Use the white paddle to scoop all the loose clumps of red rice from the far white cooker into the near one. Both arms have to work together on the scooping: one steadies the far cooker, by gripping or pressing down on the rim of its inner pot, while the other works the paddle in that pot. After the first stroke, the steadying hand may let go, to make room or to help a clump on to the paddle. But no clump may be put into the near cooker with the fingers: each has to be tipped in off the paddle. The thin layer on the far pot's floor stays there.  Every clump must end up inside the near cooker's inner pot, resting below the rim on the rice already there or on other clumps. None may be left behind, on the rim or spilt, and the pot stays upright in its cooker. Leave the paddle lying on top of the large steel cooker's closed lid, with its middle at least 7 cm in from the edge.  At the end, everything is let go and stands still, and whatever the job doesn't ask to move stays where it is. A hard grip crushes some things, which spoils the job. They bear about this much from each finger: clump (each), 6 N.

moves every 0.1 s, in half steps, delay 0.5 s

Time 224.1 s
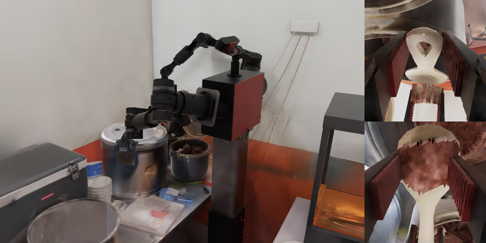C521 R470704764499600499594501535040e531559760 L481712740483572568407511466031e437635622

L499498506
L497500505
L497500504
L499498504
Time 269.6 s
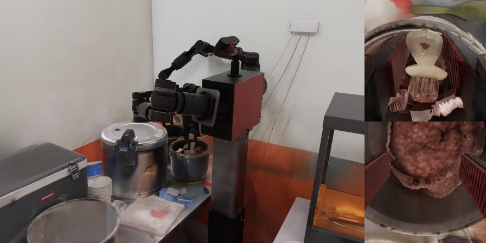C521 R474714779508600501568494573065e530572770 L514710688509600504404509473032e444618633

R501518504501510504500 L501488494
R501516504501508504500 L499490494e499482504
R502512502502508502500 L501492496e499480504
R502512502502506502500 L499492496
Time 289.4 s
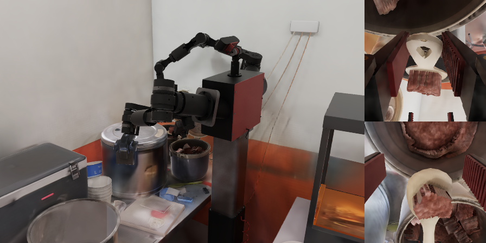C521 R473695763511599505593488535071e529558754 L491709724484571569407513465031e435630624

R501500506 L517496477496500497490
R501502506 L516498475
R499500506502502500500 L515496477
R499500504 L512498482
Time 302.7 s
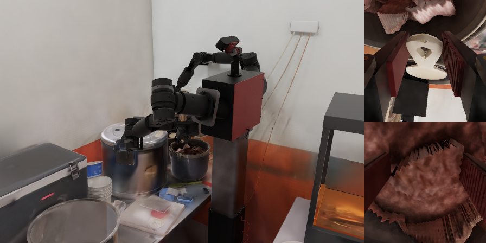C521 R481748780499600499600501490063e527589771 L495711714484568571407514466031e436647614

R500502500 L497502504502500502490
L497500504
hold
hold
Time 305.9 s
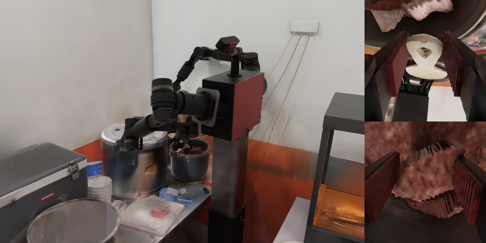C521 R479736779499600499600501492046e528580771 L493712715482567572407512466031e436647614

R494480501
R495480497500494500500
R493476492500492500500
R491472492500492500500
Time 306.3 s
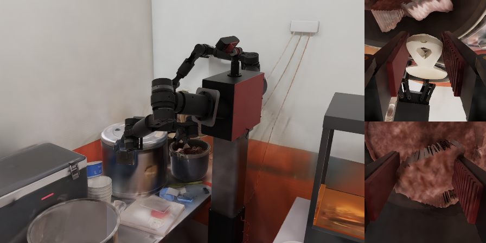C521 R478731778499600499600501498046e529576770 L493712715482567572407512466031e436647614

R492472490500490500500
R492472490500492500500
R491472492500492500500
R493482494500494500500
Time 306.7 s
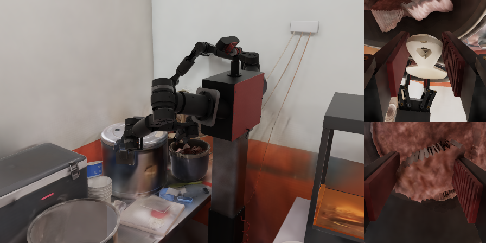C521 R477726778499600499600501502046e530573770 L493712715482567572407512466031e436647614

R494484491500496500500
R495480485500494500500
R492476482500492500500
R492478482500494500500
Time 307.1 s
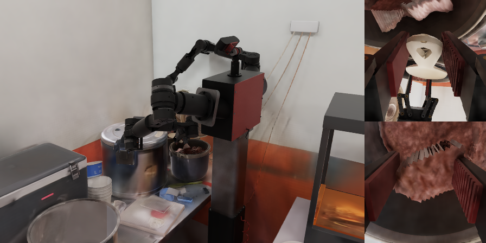C521 R476720776499600499600501508046e531569769 L493712715482567572407512466031e436647614

R492478482500494500500
R492478480500492500500
R493482484
R493482484500496500500
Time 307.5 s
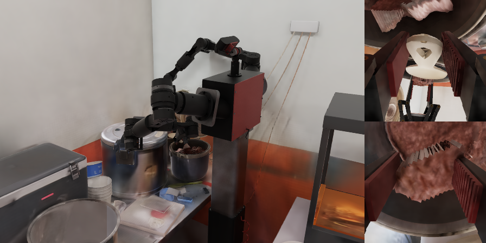C521 R475716775500600499599501512046e531567768 L493712715482567572407512466031e436647614

R494480482500494500500
R494480482500492500500
R492478482500494500500
R492478480500494500500
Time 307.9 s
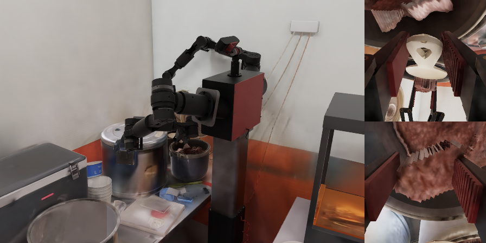C521 R473712771500600499599501516046e531564766 L493712715482567572407512466031e436647614

R492478480500492500500
R493482484
R495492493 L496500511
L489500522
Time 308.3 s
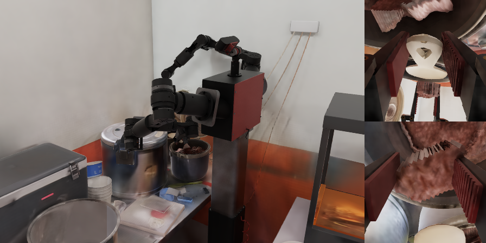C521 R472708767500600499598500521046e532561764 L493712715482567572407512466031e436647614

L486500526
L486500526
L486502526
L488500528
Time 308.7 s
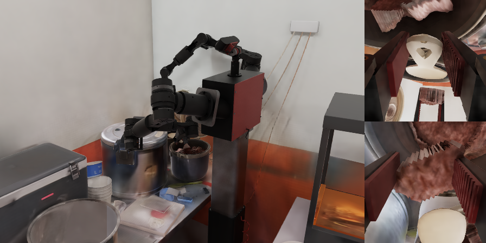C521 R471705764500600499597500524046e532560762 L493712716482567572407512466031e436646614

R502500498 L488500528502500500490
R503500496 L488500526
R503502496 L486500526
R503502496 L486500526
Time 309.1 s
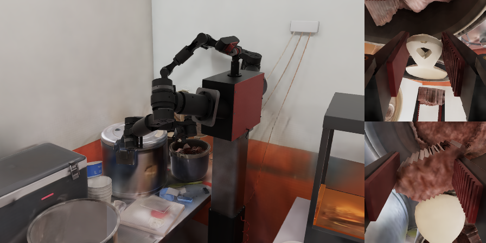C521 R471705764500600499597500524046e532560762 L490712720482567572407512466031e436645615

R503502496 L489500524
R501500496 L492500521
R503500496 L492500517
L493498515
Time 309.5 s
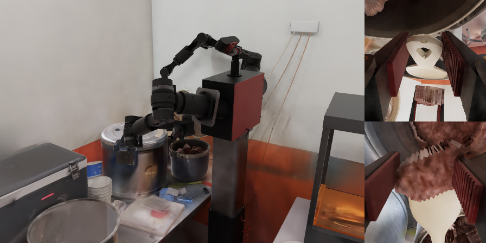C521 R471705763500600499597500525046e532559762 L487713726482566573407512466031e436644616

L493498515
L493498515
L495498513
L496496511
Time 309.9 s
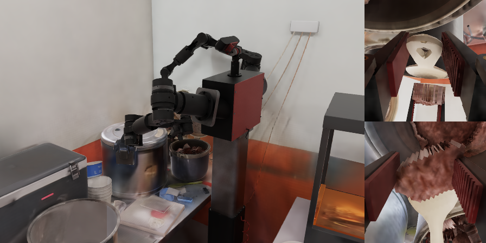C521 R471705762500600499597500525046e532559762 L485713731482566573407512466031e436643617

L496498509
L496498509
L496498509
L496498507502498500490
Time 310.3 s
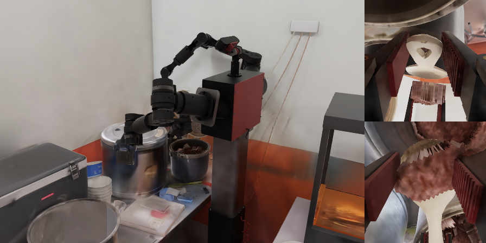C521 R471705762500600499597500525046e532559762 L484712733482566573407512466031e436642618

L496498507
L499500506
L497500505
L499500504
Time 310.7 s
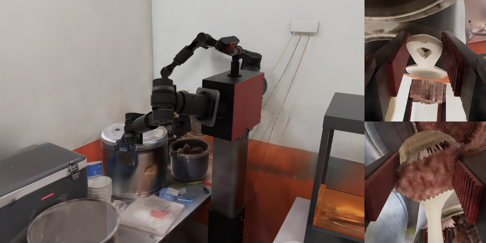C521 R471705762500600499597500525046e532559762 L483712735482566573407512466031e436641618

L499498504
L499498504
L497500505
L497500505
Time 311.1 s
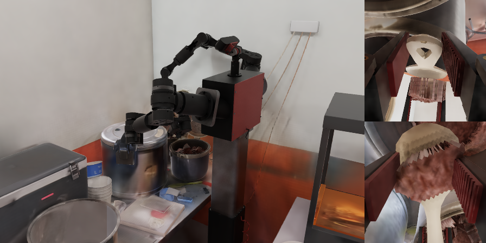C521 R471705762500600499597500525046e532559762 L482711737481565573407512465031e437641619

L497498504e495488505
L499498504e497488505
L499500506
L497500505
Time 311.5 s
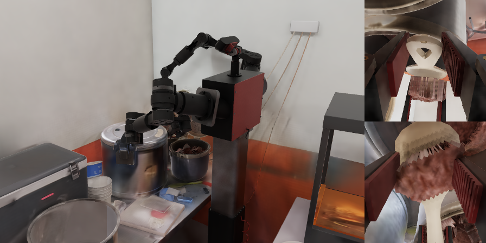C521 R471705762500600499597500525046e532559762 L482711738481565573407512465031e437640619

L497500504
hold
hold
hold
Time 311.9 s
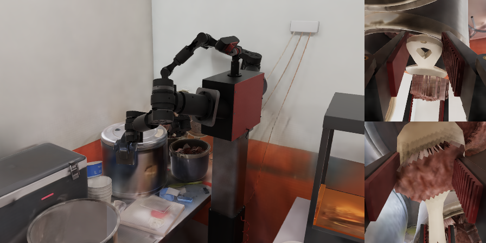C521 R471705762500600499597500525046e532559762 L482711739481565574407513465031e437639620

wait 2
R500498500500500500516
R500496500500500500516
R500484500500500498512
R500474500499500496500
R498476502
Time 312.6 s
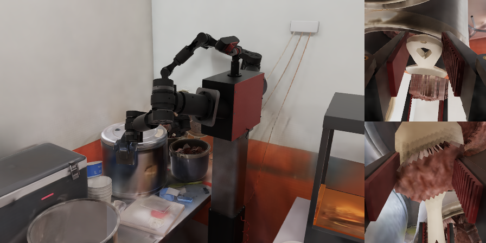C521 R471705762500600499597500525046e532559762 L482711739481565573407513465031e437639620

R498478500498500498500
R498472500499500496500
R498470502499500496500
R498482500
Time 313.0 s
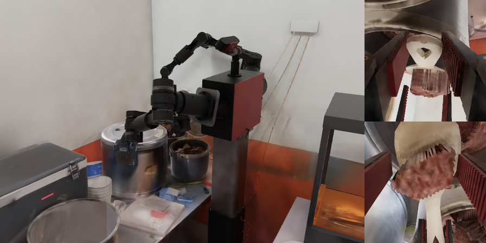C521 R472702762502600499597499524061e532558761 L482711739481565573407513465031e437639620

R498494502 L506498491
R499498506500498500500 L512496480498500500490
R499498506 L518496475
R497500505500498498500 L517496477498500498490
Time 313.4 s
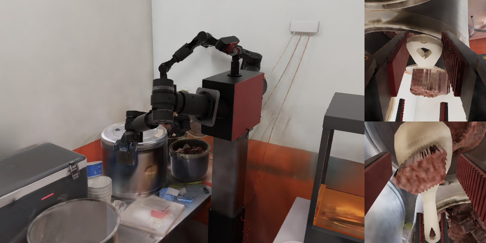C521 R472698763504600498597496524061e532557761 L482711739481565573407513465031e437639620

R497500505 L518498475496500497490
R499500506502498500500 L518498475
R499500504 L512498482
R499502504 L512498480498500500490
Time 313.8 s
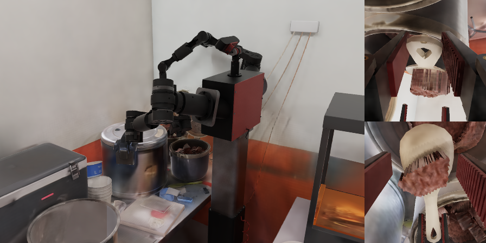C521 R472696763505600498597496525061e532557761 L483710737481566573407512465031e437639620

R497500505 L515496479496500497490e497492504
R499500506500498500500 L517496477e497492504
R499500506 L515496477498500500490
R498500508500498498500 L515498477
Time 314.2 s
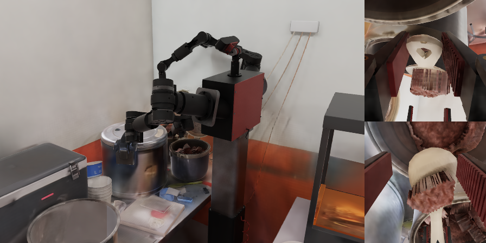C521 R471696764505600498596495526061e532558761 L487710732482567572407513465031e437639620

R498500508 L517498477496500499490
R499500506 L514498481
R499500504500498500500 L514498481
R497500504 L515496477498500498490
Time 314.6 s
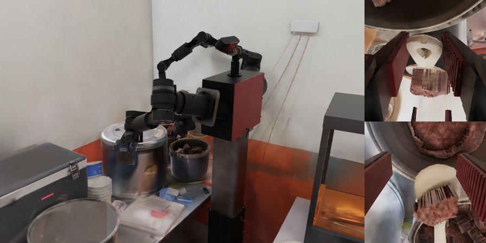C521 R471696765505600499596496527061e532558761 L490709728483569571407513465031e437639620

R497500505502498500500 L517496477
R499500506 L518496475498500498490
R499500506500496500500 L518496475496500499490
R499500506 L518496475
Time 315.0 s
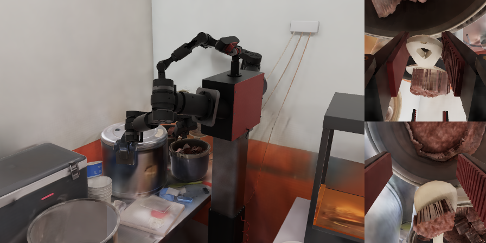C521 R470696767506600499596495528061e532559761 L492709723482570569408512464031e437639620

R499500506 L514498482
R499500506 L514498481498500498490
R499500506502498498500 L513498476496500497490
R499500506 L516500475495500497490
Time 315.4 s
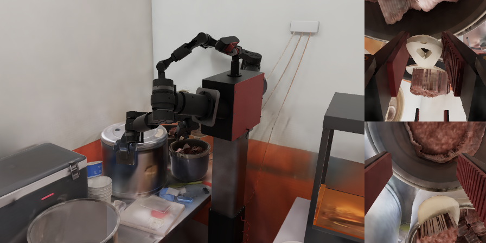C521 R470696767506600500595495530061e531559761 L495708718483571568408513464031e437640620

R496500507 L516500475
R497500505500498500500 L516498475496500497490
R499502506 L518498475495502497490
R499500504 L512498482
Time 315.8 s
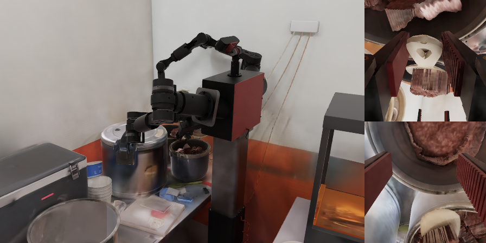C521 R470696769506600500595495531061e531560761 L498708714484572567408513464031e438640620

R499500506500498500500 L512500480496500497490
R497500505 L513502476495500497490
R497500505500498498500 L514502474493500496490
R499500506 L514502474493498494490
